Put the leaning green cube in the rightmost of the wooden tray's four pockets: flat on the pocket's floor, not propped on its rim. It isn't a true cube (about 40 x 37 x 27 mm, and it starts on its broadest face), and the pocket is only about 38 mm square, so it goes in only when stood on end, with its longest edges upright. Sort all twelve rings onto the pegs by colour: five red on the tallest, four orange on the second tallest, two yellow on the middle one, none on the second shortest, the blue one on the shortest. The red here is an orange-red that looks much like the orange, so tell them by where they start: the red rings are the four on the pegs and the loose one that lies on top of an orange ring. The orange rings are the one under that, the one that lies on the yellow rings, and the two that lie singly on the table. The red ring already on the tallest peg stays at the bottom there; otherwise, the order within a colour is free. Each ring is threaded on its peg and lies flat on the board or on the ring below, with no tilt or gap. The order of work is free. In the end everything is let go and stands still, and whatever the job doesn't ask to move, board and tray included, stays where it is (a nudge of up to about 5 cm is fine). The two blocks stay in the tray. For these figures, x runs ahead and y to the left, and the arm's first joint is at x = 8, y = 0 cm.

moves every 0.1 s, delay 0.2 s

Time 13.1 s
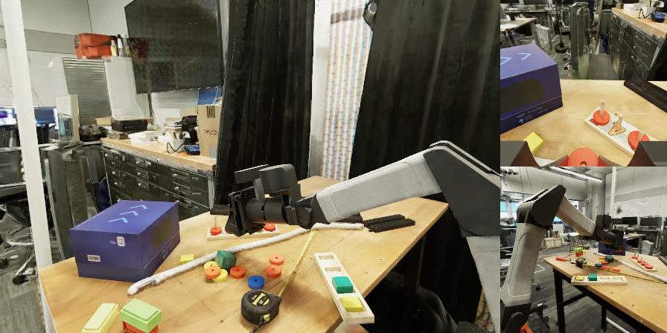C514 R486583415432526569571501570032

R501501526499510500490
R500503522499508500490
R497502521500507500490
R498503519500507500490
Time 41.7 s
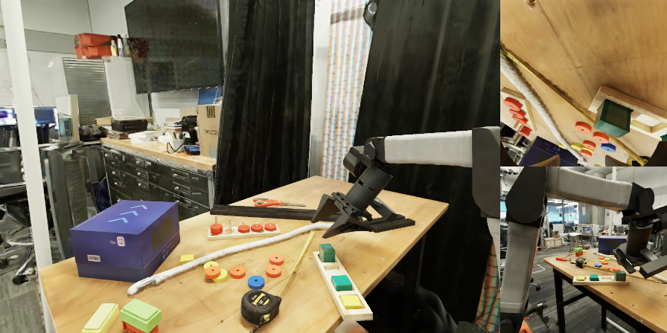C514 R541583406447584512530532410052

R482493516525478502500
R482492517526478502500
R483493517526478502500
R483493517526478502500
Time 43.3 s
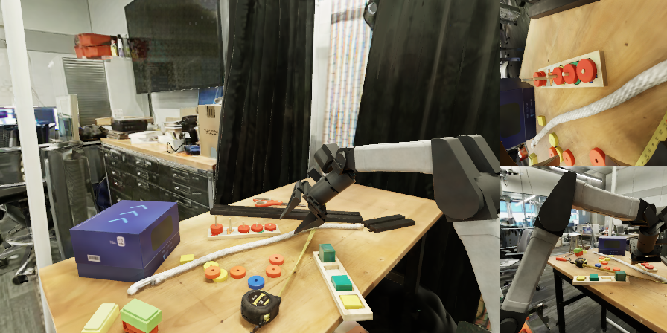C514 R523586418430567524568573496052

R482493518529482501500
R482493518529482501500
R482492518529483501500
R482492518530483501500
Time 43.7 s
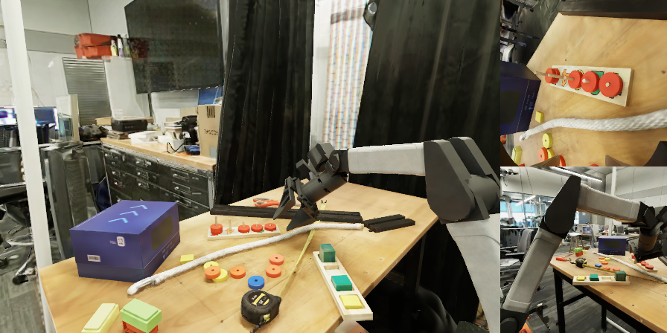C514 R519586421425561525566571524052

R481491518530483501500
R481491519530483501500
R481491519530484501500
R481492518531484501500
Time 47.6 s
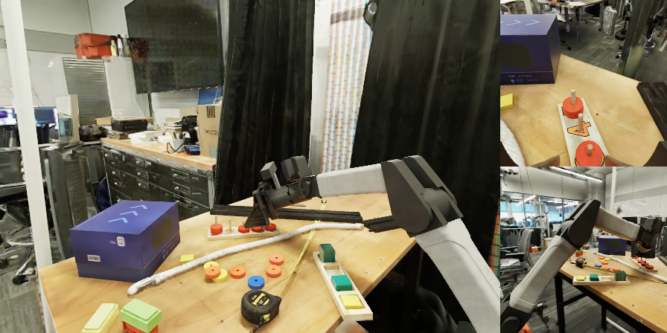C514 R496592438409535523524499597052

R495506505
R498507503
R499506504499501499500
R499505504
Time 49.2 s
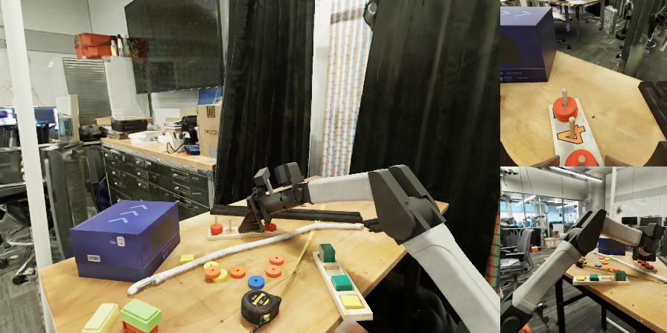C514 R492597442409535523524499597052

hold
hold
hold
hold
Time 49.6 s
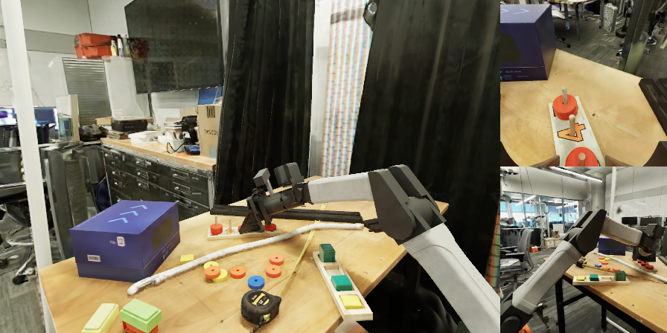C514 R493598441410536523524499597052

R500499500500500501468
R500499500500500501468
R500495500501500501480
R500490499502500501488
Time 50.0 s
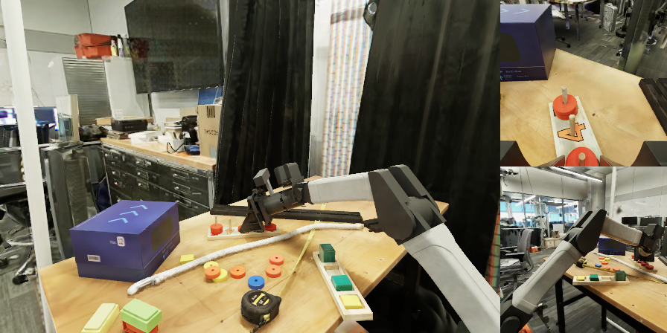C514 R493598441410536523524499597040

R501479498504500502488
R502468497505500503488
R503457496507500504490
R503446495509500505490
R503444495509500506490
R503449495508500505490
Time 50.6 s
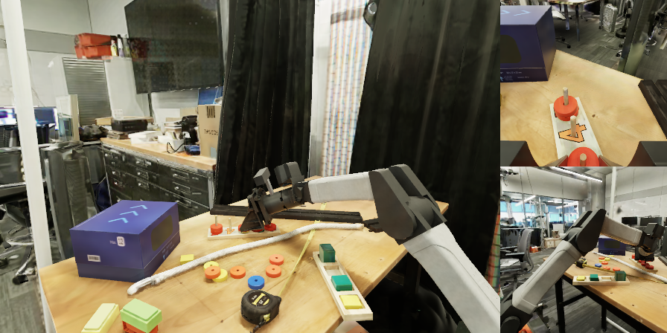C514 R493596441409535523524499597033

R503462496506500504490
R502474497504500503490
R502479497503500502490
R502479497503500502490
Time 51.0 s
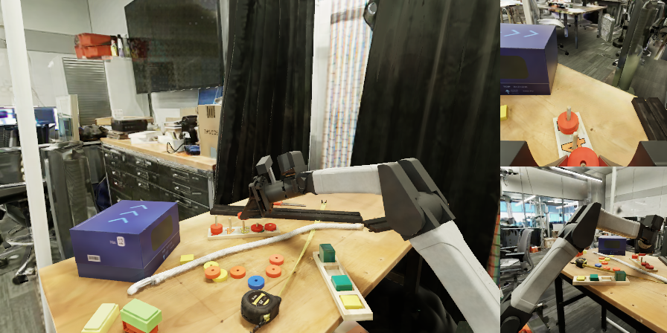C514 R493587441408531525524494597033

R502479497503500502490
R502479497503500502490
R502480497503500502490
R502483498503500502490
R501490498
hold
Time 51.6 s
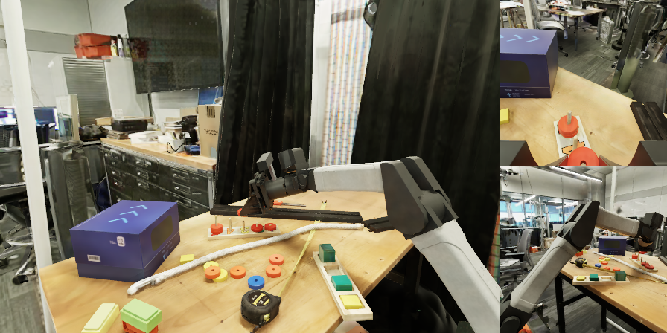C514 R493584441408530525524493597033

R500508501
R499511501
R499510501
R499510501
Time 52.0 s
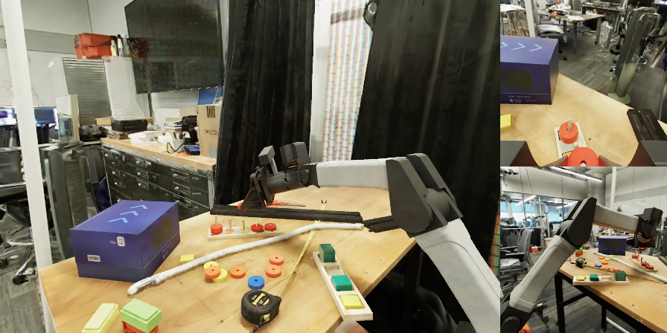C514 R493579440408528526524491597033

R499508501
R499507501
R499506501
R500506501
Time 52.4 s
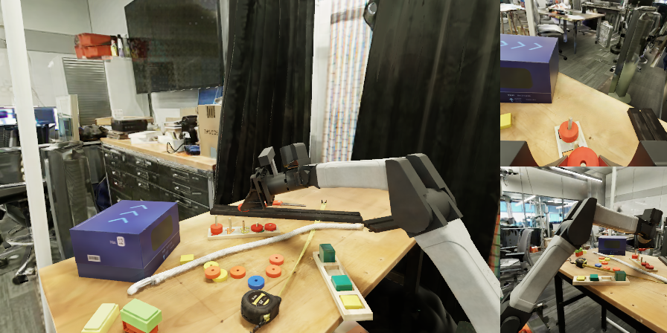C514 R494580440408528526524491597033

R500506501
R498504501499501500490
R496502500500503500490
R492500498500508501490
R490498496500511501490
R487491492500516503490
R486477491502520505490
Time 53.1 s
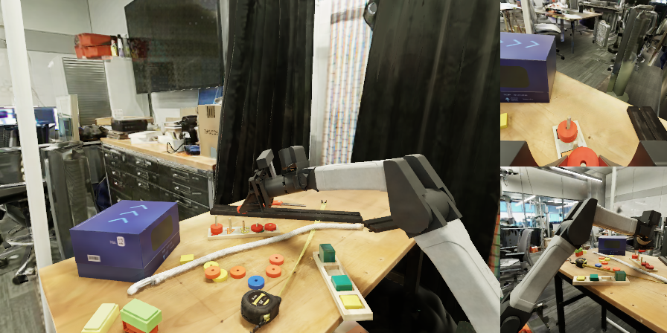C514 R492583440409529529527492596033

R486466491503525508490
R487458493505527510490
R493457499505521510490
R497463502504520510490
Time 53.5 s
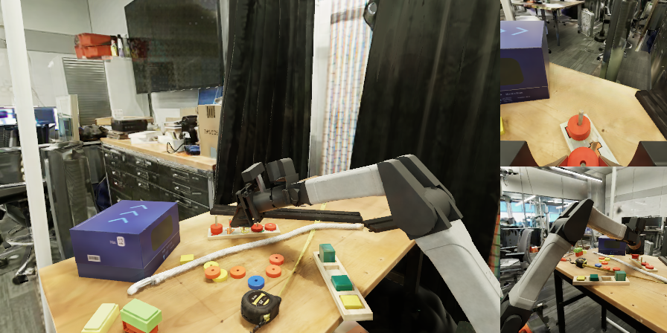C514 R486589434415533541542495591033

R499470503502519509490
R503475503501518508490
R501477501501515508490
R498476498501513507490
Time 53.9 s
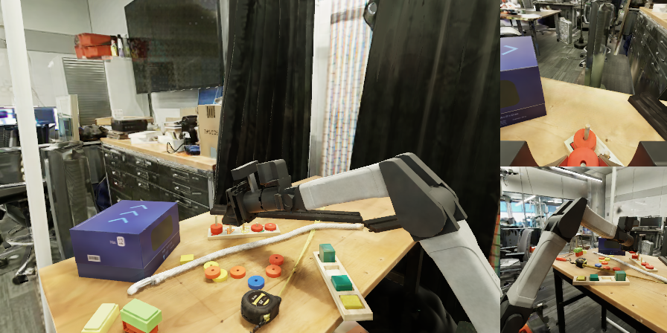C514 R482587433422528556557496582033

R499475498502511507490
R499476501502509506490
R499479503502507505490
R501481504502505505490
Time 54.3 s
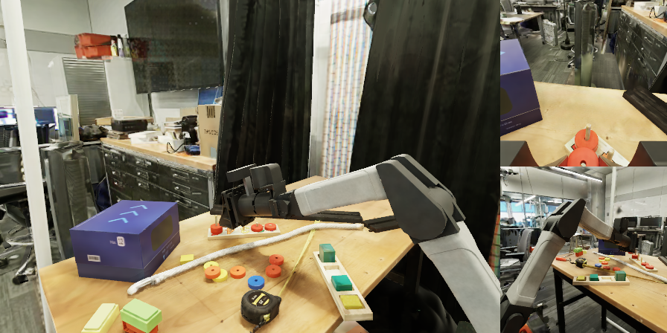C514 R480587432427527563565498576033

R501481504502504504490
R500481503502502504490
R500483502501502503490
R500483501502501503490
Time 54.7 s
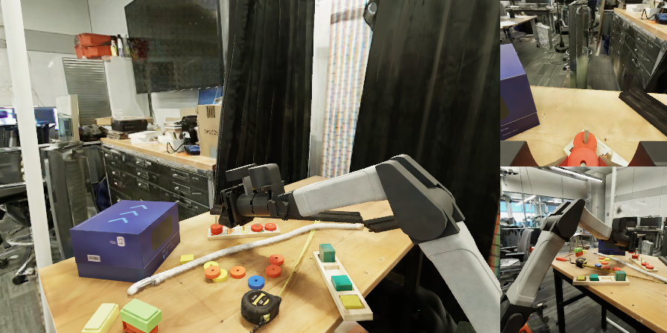C514 R480587432430525566568499573033

R500483502502501503490
R500483501502501503490
R499483501502501503490
R499484501502500503490
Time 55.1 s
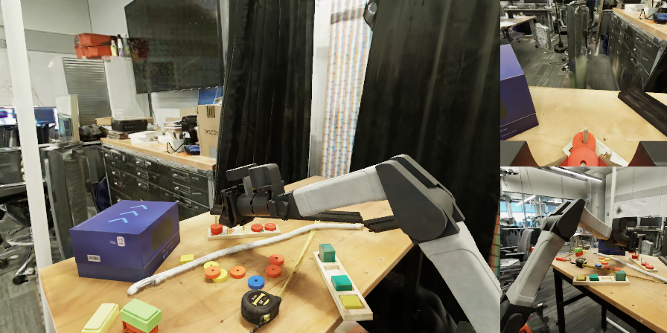C514 R480586433430525567569499572033

R499486500
R500490499
R500493499
R500494499
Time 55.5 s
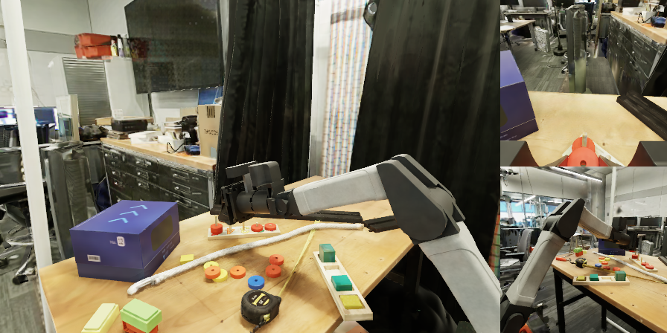C514 R480584433430523568570499572033

R500496499
hold
hold
hold
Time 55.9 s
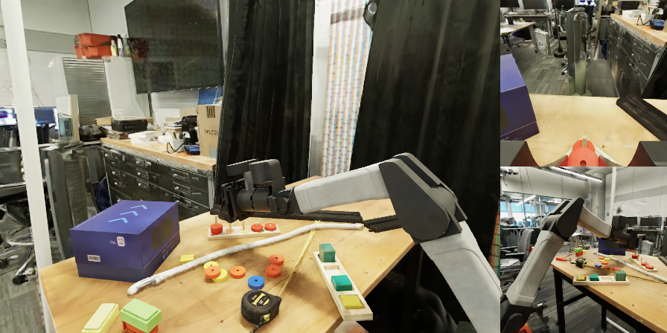C514 R480582433430522568570499572033

hold
R500496501501500500490
R500491503502500501490
R497491505
R495492507503500501490
R493497509
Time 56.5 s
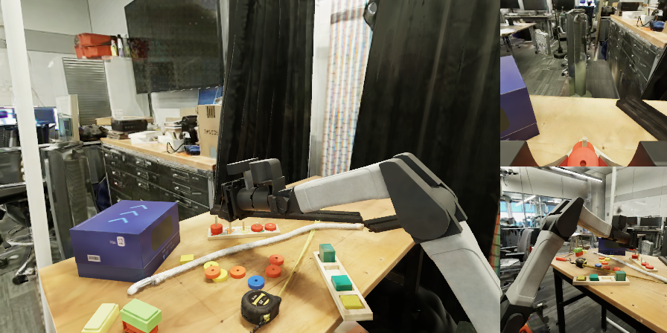C514 R480581433430521568570499572033

R492506510501500500490
R491518511
R490530512498500497490
R490544512496501495490
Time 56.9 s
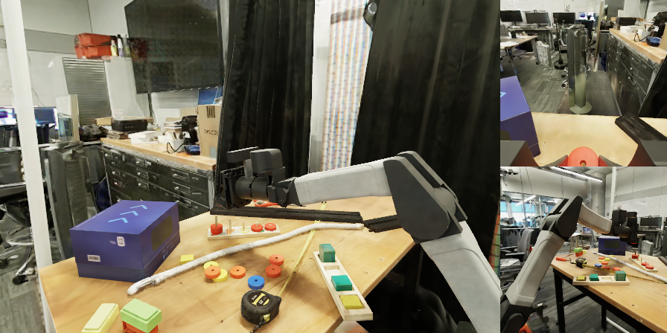C514 R478571435429513569570499572032

R491550511495501493490
R493549510495500493490
R493543508496500494490
R493538506493500498490
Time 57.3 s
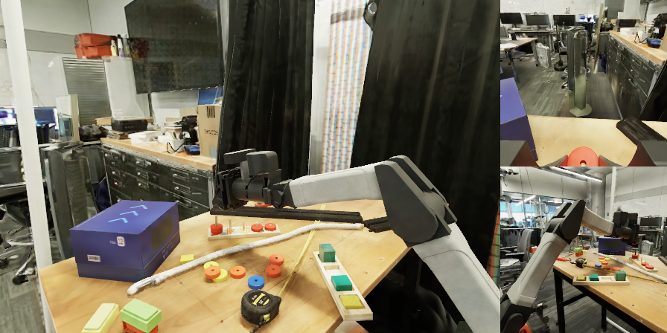C514 R476574437429513569570499572032

R493536505490501501490
R495535506497500495490
R499536509504499487490
R498536507499500492490
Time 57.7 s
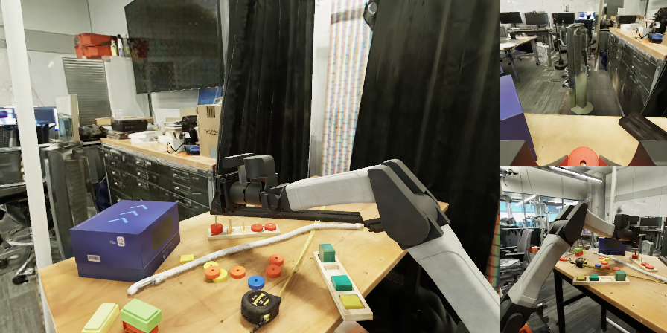C514 R474577438429514569570502571032

R495535503491501500490
R497534504495500496490
R499533507502499489490
R498532506498500494490
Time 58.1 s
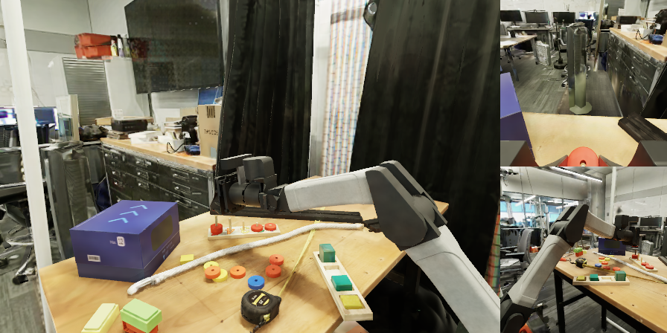C514 R474578439429514569570500572032

R496533503491502500490
R498534504495501496490
R500535507502499489490
R498535505498500493490
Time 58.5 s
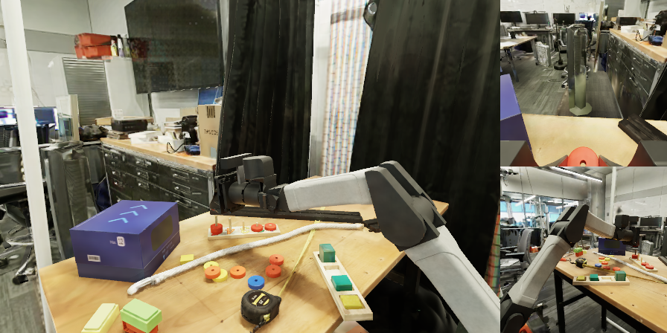C514 R474577439429513569570500572032

R495535502490501500490
R495534502489501502490
R497535504496500495490
R500535507504499487490
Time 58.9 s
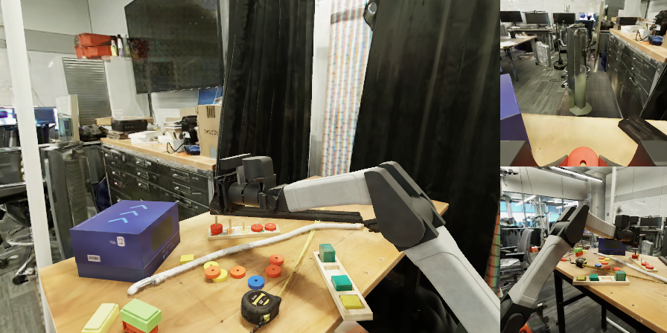C514 R473577439429513569570501572032

R501536508505499486490
R499537506500500491490
R497538503494500496490
R496537503493501498490
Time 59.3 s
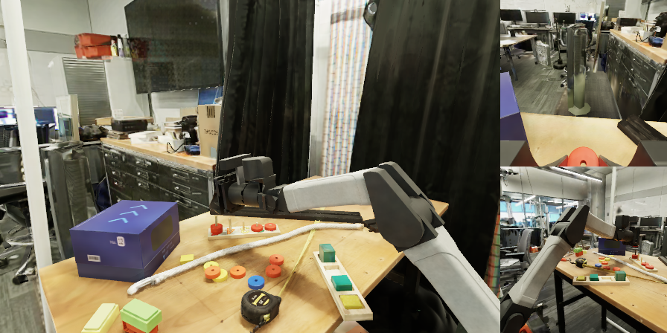C514 R474578440429514569569497572032

R496536502493500497490
R497535503494500497490
R498534503495500496490
R498533503495500496490
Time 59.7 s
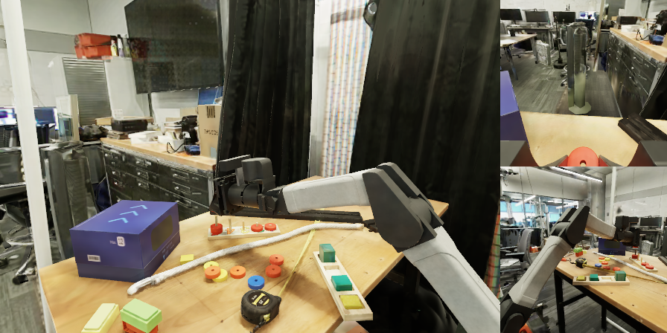C514 R473579440429514569570498572032

R498533504495501496490
R499531503496501496490
R500522502497500497490
R501509500
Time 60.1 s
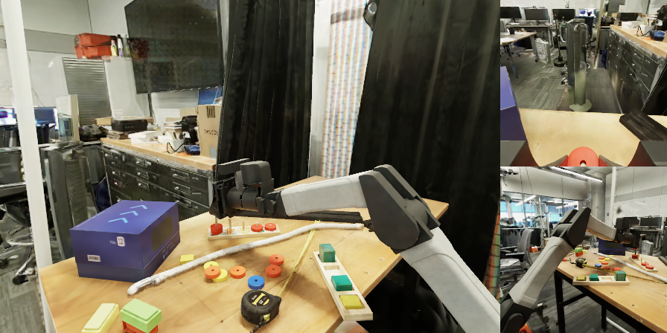C514 R473583440429516569570499572032

R502509499
R501509499
R501509499
R501508499
R501508499
R501508499
R501508499
R501508499
R501508499
R501508499
R501508499
R501507499
R501507499
R501507499
R501507499
R500507499
R500507499
R501507499
R501506499
R500506499
R500506499
R501506499
R501506499
R501506499
R500506499
R500506499
R501499500500500500490
R501493501501500501490
R501488500
R500484499502500502490
R500481499502500503490
R501478500503500503490
R501477500503500503490
R501476499503500503490
R500476499503500503490
R500476499503500503490
R501476500503500503490
R501476500503500503490
R501476500503500503490
R500476499503500503490
R501477500503500503490
R500477501503500504490
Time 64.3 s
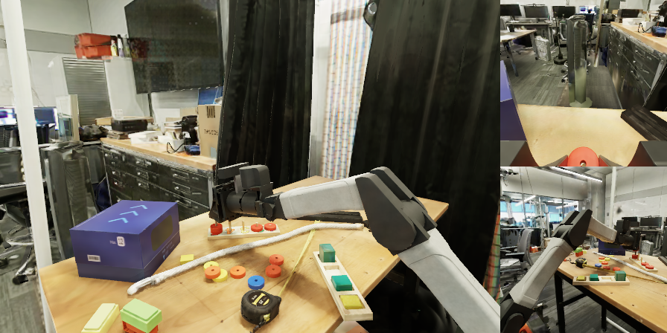C514 R473585441429517568569499572032

R498469503506500506490
R496463504508500508490
R496463505508500509490
R496463505508500509490
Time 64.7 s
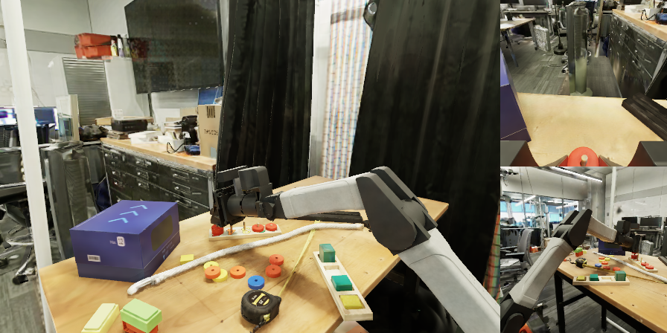C514 R474589439430524567569500572032

R496465504508501508490
R497469503507501507490
R498476502505500505490
R500485502503501503490
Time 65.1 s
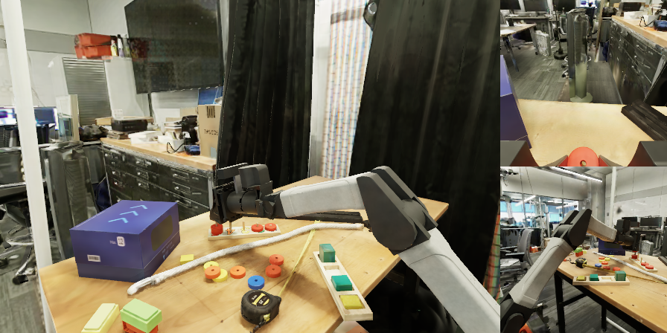C514 R473585440429520568569499572032

R500497501
R500507500
R501512500
R501512500
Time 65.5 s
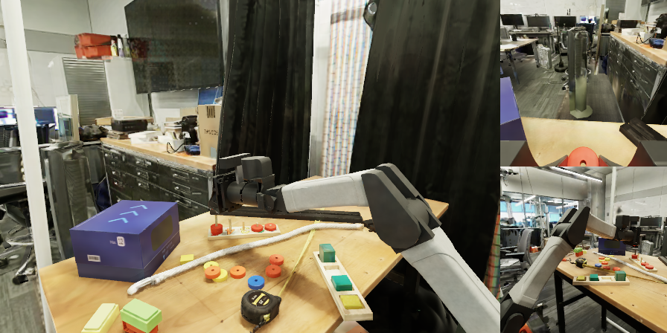C514 R472577441428512569569499572032

R501512500
R501512500
R501512500
R501511500
R500511500
R500510500
R500508500
R500507501
